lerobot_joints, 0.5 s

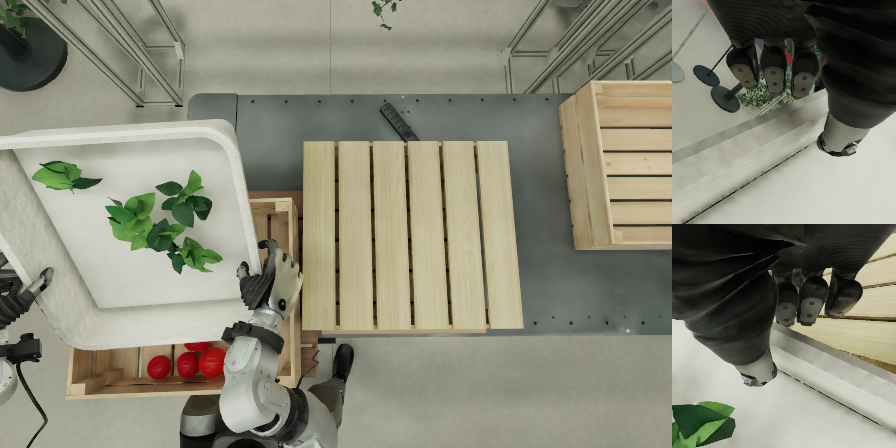R joints -31 -1 19 -29 -1 93 -27, 353 -66 451, 55 62 -55, 72 -69 -5, 28, tips -9 72 139, -8 116 143, -14 81 89, -26 80 83, -44 85 83. L joints -6 82 -12 -22 -53 34 36, 348 247 465, 69 -58 -44, 65 76 2, 28, tips -2 76 138, -2 118 140, 6 83 88, 19 85 82, 36 92 81. Camera 306 -191 1027, 17 -1 -99, -2 -100 1
{"right_j1.pos": -30.5, "right_j2.pos": -0.9, "right_j3.pos": 18.6, "right_j4.pos": -28.8, "right_j5.pos": -0.6, "right_j6.pos": 92.5, "right_j7.pos": -27.5, "right_grip.pos": 36, "right_thumb_x.pos": -9.1, "right_thumb_y.pos": 71.8, "right_thumb_z.pos": 139.4, "right_index_x.pos": -8.0, "right_index_y.pos": 115.9, "right_index_z.pos": 143.2, "right_middle_x.pos": -13.8, "right_middle_y.pos": 81.2, "right_middle_z.pos": 88.7, "right_ring_x.pos": -25.9, "right_ring_y.pos": 80.2, "right_ring_z.pos": 82.9, "right_little_x.pos": -43.7, "right_little_y.pos": 84.7, "right_little_z.pos": 82.9, "left_j1.pos": -6.3, "left_j2.pos": 82.5, "left_j3.pos": -11.7, "left_j4.pos": -22.4, "left_j5.pos": -53.2, "left_j6.pos": 34.1, "left_j7.pos": 36.2, "left_grip.pos": 34, "left_thumb_x.pos": -1.7, "left_thumb_y.pos": 75.9, "left_thumb_z.pos": 137.8, "left_index_x.pos": -2.4, "left_index_y.pos": 117.5, "left_index_z.pos": 140.1, "left_middle_x.pos": 6.0, "left_middle_y.pos": 83.1, "left_middle_z.pos": 88.0, "left_ring_x.pos": 19.2, "left_ring_y.pos": 85.5, "left_ring_z.pos": 82.3, "left_little_x.pos": 36.0, "left_little_y.pos": 91.6, "left_little_z.pos": 80.7}

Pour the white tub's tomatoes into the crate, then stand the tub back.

{"right_j1.pos": -27.1, "right_j2.pos": -10.7, "right_j3.pos": 13.0, "right_j4.pos": -30.7, "right_j5.pos": 1.6, "right_j6.pos": 88.1, "right_j7.pos": -22.1, "right_grip.pos": 0, "right_thumb_x.pos": -9.1, "right_thumb_y.pos": 71.8, "right_thumb_z.pos": 139.4, "right_index_x.pos": -8.1, "right_index_y.pos": 115.6, "right_index_z.pos": 143.1, "right_middle_x.pos": -13.8, "right_middle_y.pos": 81.2, "right_middle_z.pos": 88.7, "right_ring_x.pos": -25.9, "right_ring_y.pos": 80.2, "right_ring_z.pos": 82.9, "right_little_x.pos": -43.7, "right_little_y.pos": 84.7, "right_little_z.pos": 82.9, "left_j1.pos": -22.2, "left_j2.pos": 71.8, "left_j3.pos": -23.3, "left_j4.pos": -22.7, "left_j5.pos": -48.6, "left_j6.pos": 43.3, "left_j7.pos": 38.3, "left_grip.pos": 0, "left_thumb_x.pos": -1.5, "left_thumb_y.pos": 75.8, "left_thumb_z.pos": 137.8, "left_index_x.pos": -2.4, "left_index_y.pos": 117.4, "left_index_z.pos": 140.1, "left_middle_x.pos": 6.1, "left_middle_y.pos": 83.1, "left_middle_z.pos": 88.0, "left_ring_x.pos": 19.2, "left_ring_y.pos": 85.5, "left_ring_z.pos": 82.3, "left_little_x.pos": 36.0, "left_little_y.pos": 91.6, "left_little_z.pos": 80.7}
